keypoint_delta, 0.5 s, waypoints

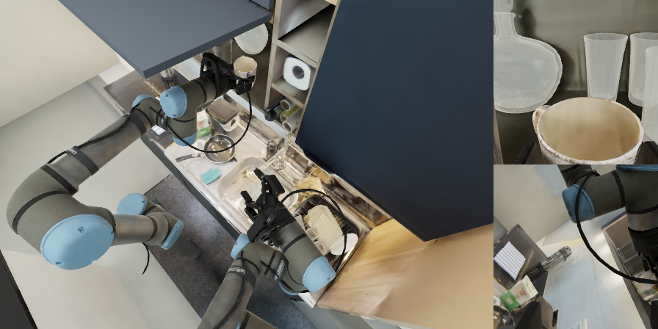R 8 635 284, -52 12 84, 42 -82 38, 88. L -9 567 666, 64 26 73, 75 0 -66, 87. Camera 1300, 0 88 47, 100 0 0

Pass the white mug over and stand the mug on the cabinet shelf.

L482481481504500496497500502
